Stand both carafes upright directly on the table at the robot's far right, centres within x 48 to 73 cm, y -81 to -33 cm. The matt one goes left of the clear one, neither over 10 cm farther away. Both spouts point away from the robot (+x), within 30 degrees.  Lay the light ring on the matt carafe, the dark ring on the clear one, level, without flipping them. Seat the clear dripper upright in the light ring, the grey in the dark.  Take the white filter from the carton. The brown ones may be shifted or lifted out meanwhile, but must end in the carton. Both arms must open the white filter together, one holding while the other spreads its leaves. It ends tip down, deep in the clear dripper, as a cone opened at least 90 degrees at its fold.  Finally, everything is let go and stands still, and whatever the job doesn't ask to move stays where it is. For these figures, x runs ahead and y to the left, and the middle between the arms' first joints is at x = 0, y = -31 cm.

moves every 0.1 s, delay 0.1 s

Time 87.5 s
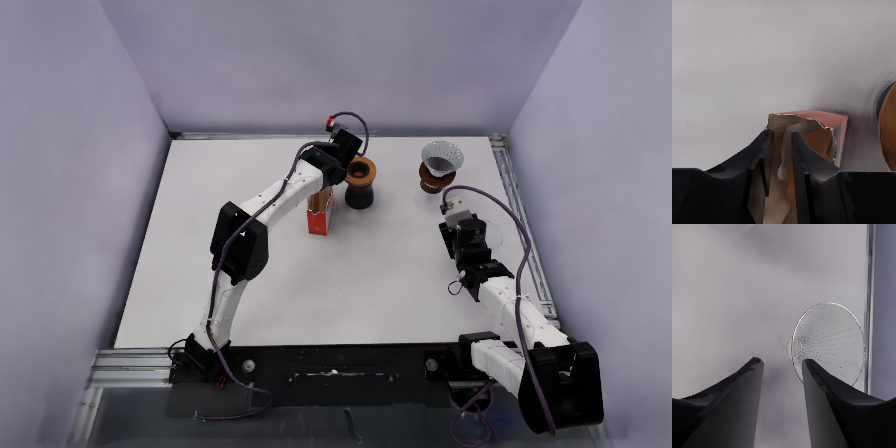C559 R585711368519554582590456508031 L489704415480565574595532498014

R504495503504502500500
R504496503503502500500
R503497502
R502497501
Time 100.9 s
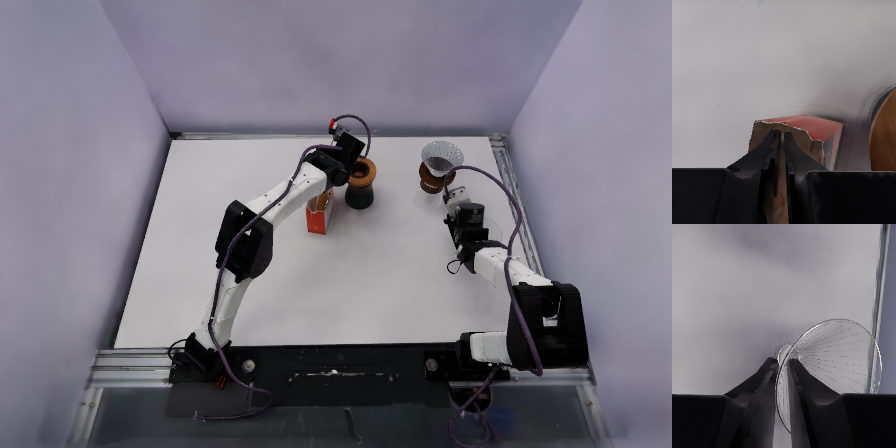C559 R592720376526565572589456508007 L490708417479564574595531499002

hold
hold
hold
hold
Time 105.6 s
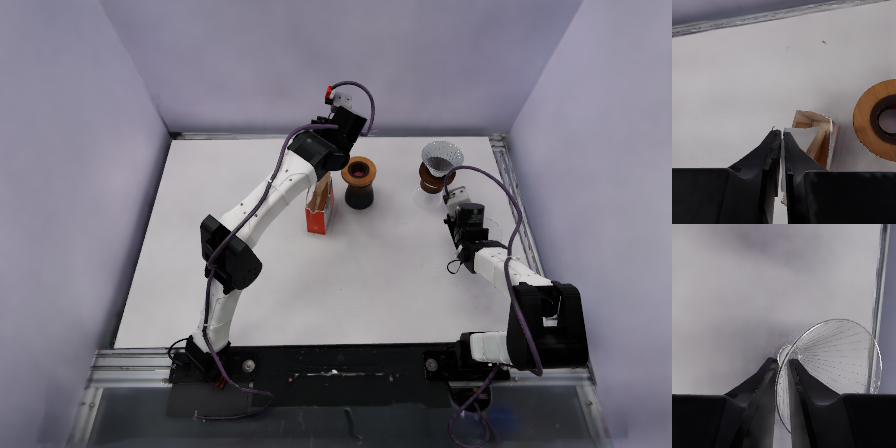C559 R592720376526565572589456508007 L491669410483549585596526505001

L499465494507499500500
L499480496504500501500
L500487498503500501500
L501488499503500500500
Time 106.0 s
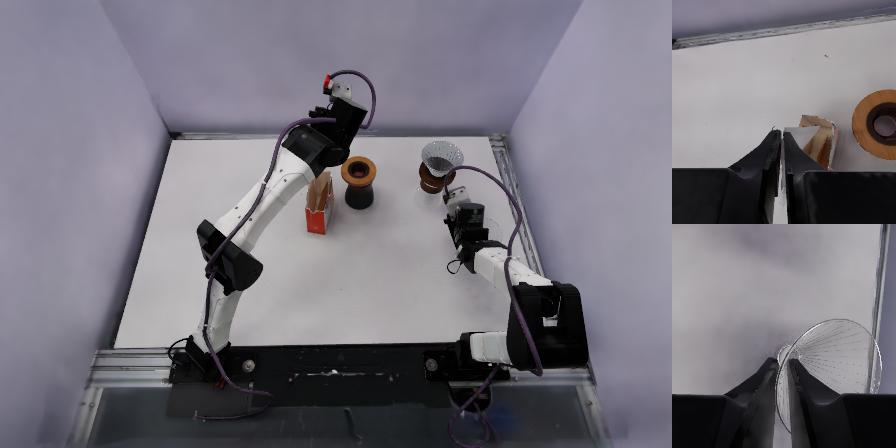C559 R592720376526565572589456508007 L490663409482547586596527505001

L502487500504500499500
L502486501504500499500
L502487501504500499500
L502489501504500499500
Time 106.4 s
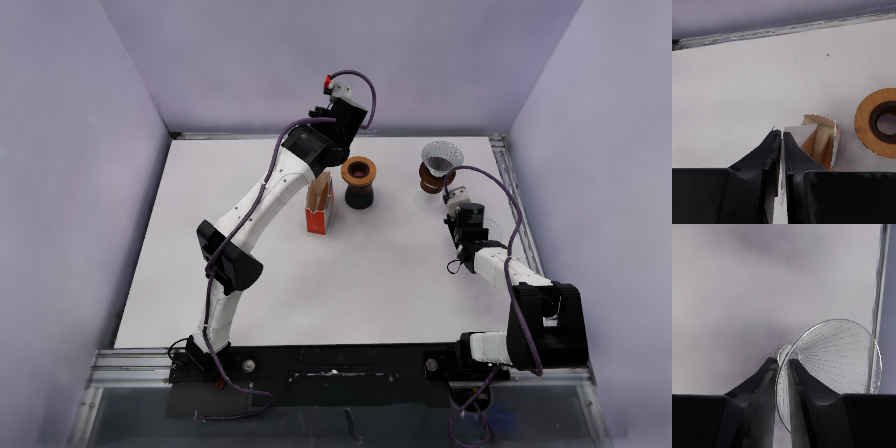C559 R592720376526565572589456508007 L490661409482545587596527506001

L502496501
L502500501
L501500502
hold
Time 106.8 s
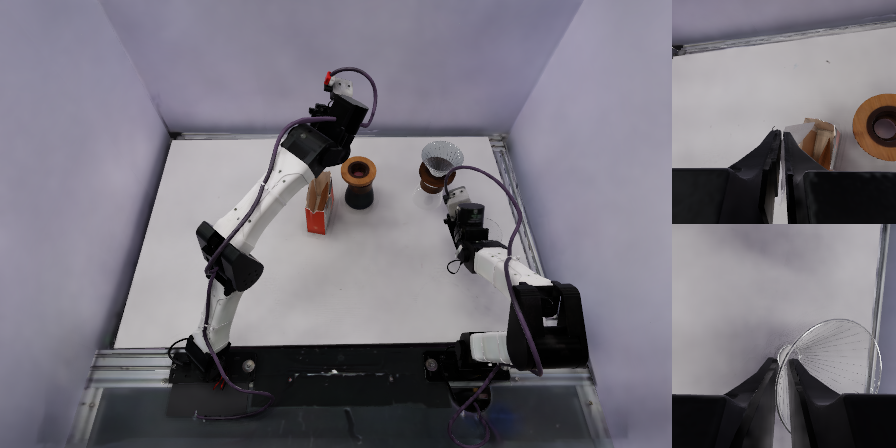C559 R592720376526565572589456508007 L491659409482544588596527506001

hold
L500503500
L500503500
L500502500
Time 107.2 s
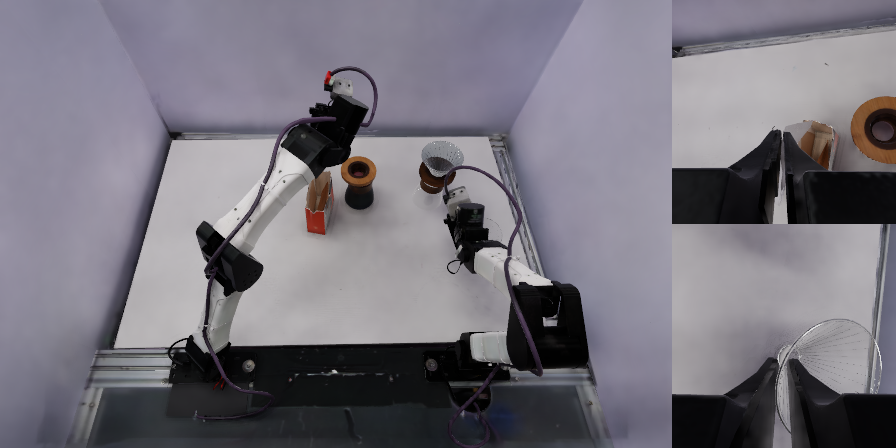C559 R592720376526565572589456508007 L491660409482543588596527506001

hold
hold
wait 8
R499489500 L497500493500504502500
R498478499 L494499485500508505500
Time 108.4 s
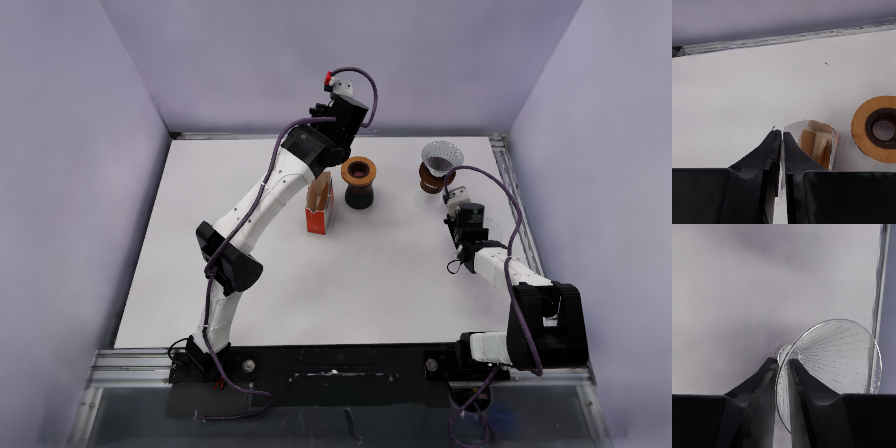C559 R592720376526565572589456508007 L491660409482544588596527506001

R486470495500498500495 L490498478501513508500
R475465492500496500495 L493489475504517508500
R469472489499495501495 L499486479506518506500
R466481485497495501495 L503489483506519506500
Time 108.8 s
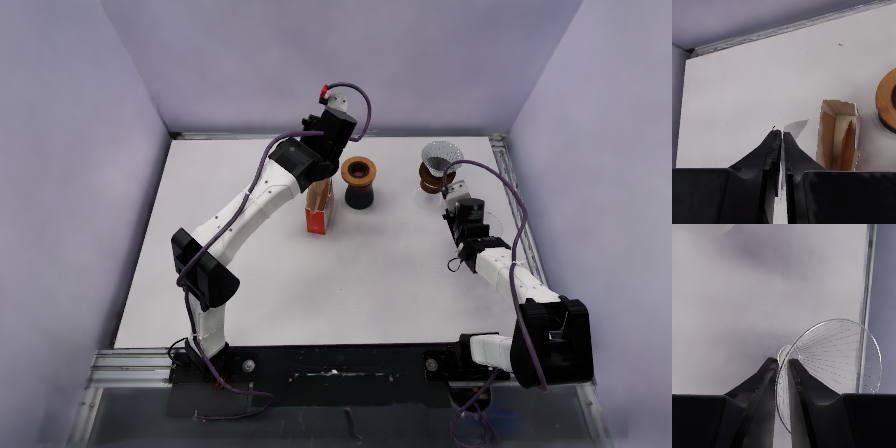C559 R585709375522562576589455511007 L484660400486543589593537496001

R467486483496497500495 L505496486505519507500
R464486482495496499495 L505503486504519508500
R475488487497498499495 L507503491503515506500
R476485491497499500495 L508501491503516506500
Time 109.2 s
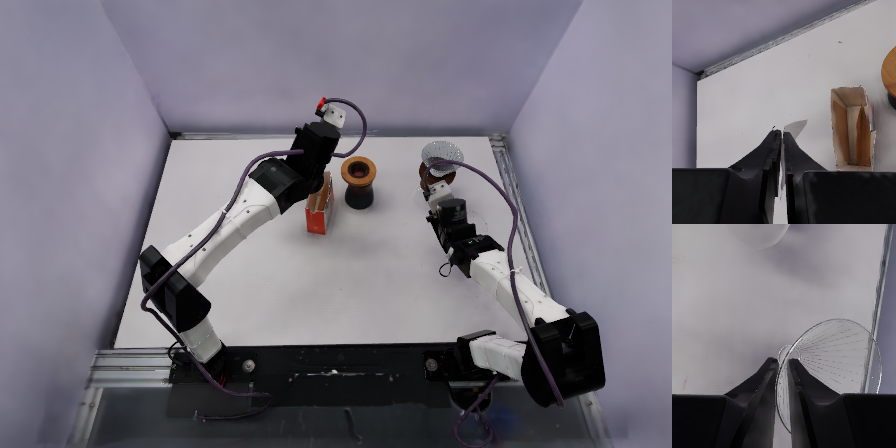C559 R573705371515563576588456519007 L482660394496539592588545485001

R475484494498499499495 L507501490504516506500
R467480495498498499495 L505506486504518508500
R473486497498498499495 L506504489503515506500
R476490498496499498495 L508502490505516505500
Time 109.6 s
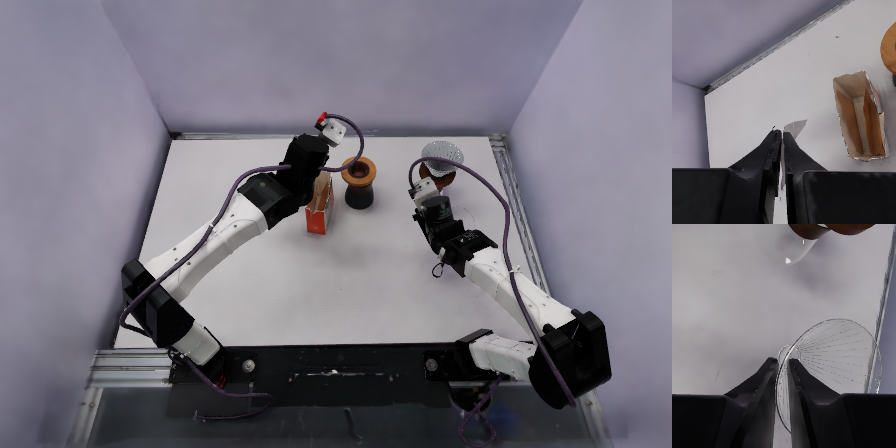C559 R562698371510562578587457524007 L480660390504537593582551476001

R477490500496499498495 L508503491505517505500
R469485503496497497495 L506511487505518508500
R473488502497497498495 L507506491504515506500
R475488504497498498495 L508504492505516505500
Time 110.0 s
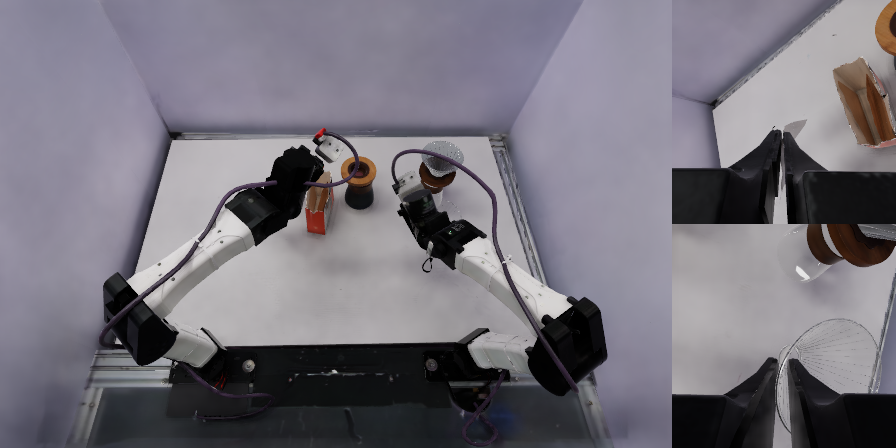C559 R553693372506563578586457528007 L478662386512535593575558469001

R476489506497498497495 L508505492505517506500
R469485509497497497495 L506511488505519508500
R475488507498497498495 L507508492504515506500
R477488509498497497495 L508505492505516505500
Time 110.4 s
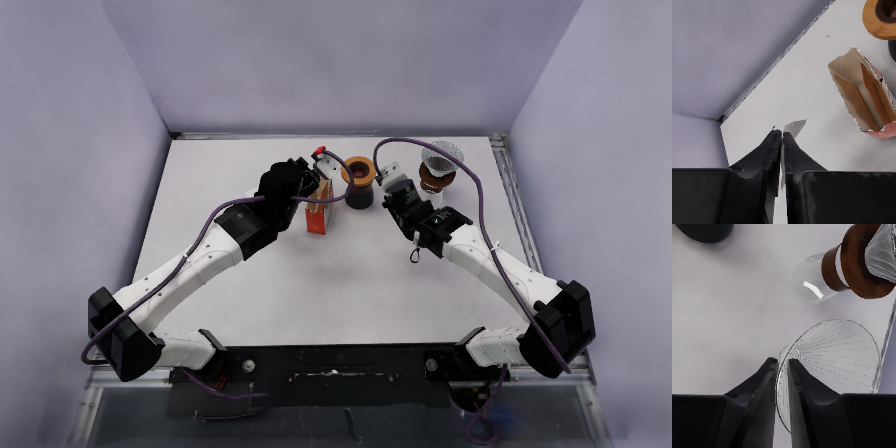C559 R543688375502563578584457533007 L478663382522532592567564462001

R478489512497497497495 L507506492505516506500
R470485517497495497495 L504511488505518508500
R476490513497495497495 L504509492504515506500
R477491513497494496495 L505506493505515506500
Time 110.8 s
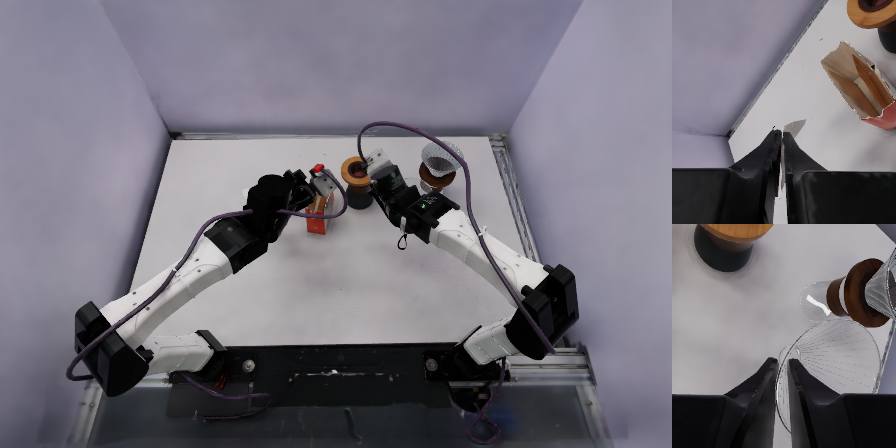C559 R535683381499562579584457535007 L477664378531531590557570457001

R477491515496493496495 L506507492505516506500
R471488521496492496495 L504512490504517508500
R475494516496492497495 L504510492503515506500
R479497513496492496495 L506507494503513504500
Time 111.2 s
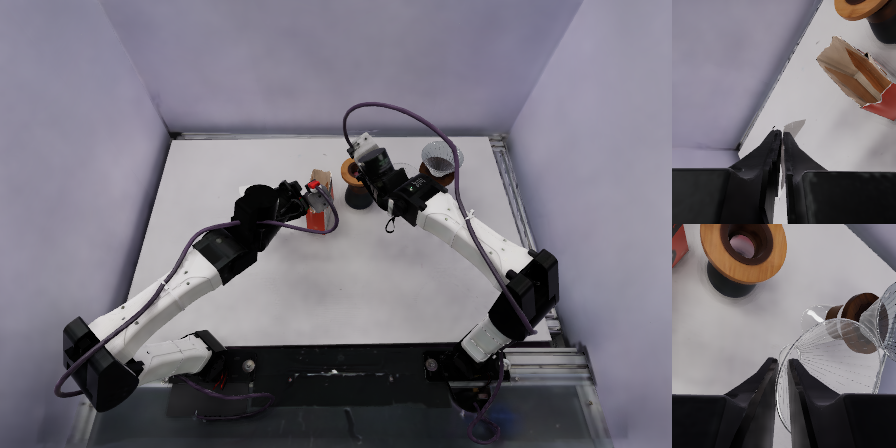C559 R528677388496561579582457537007 L475665374539529588548575454001

R483499510495492496495 L508508496503512503500
R482497513496493497495 L508510496502511504500
R483498512496493497495 L507510497502510503500
R488502508496494497495 L507507498501508502500
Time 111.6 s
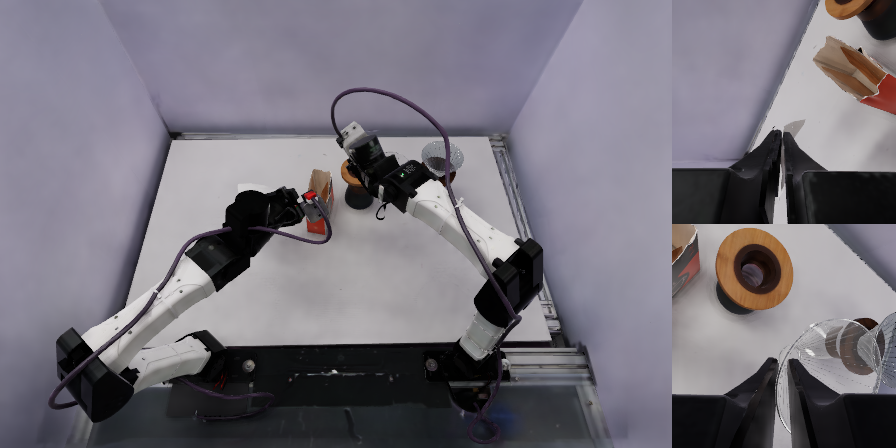C559 R524675392493561579580456541007 L475666373544528585542577453001

R491503506496495497495 L507507499501507501500
R493503505496495497495 L507507501500505501500
R492502506496496497495 L507508501500505500500
R492502506496496497495 L507508502499504500500
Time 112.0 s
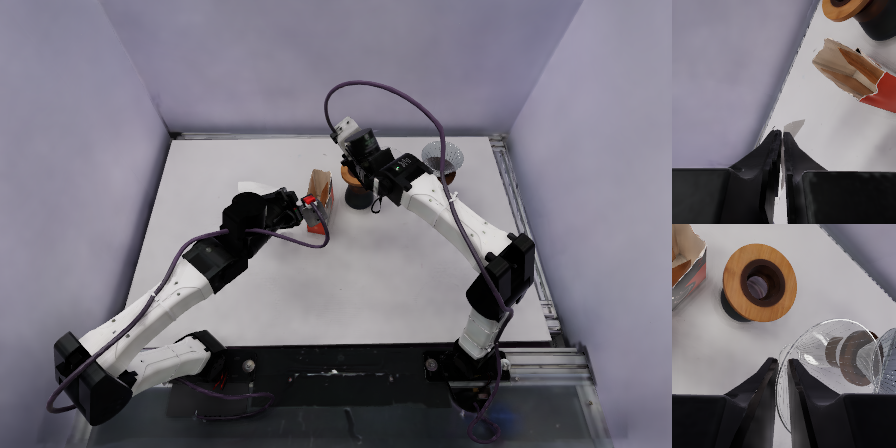C559 R521674394491562578578456544007 L475666372545528585540578453001

R493503506497496497495 L507508502499504500500
R494504505496496497495 L506506502499503500500
R496505503496497497495 L505505502
R497505502497497498495 L503505502
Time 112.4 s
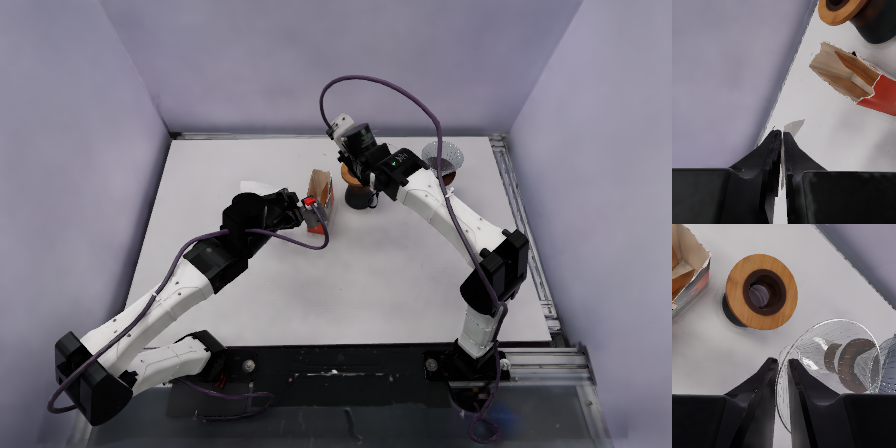C559 R519673396490562578577456546007 L477667372548528583539578451001

R499506501497498498495 L501503501
R499507500497498498495
R499507500497498498495
R500507500497498498495
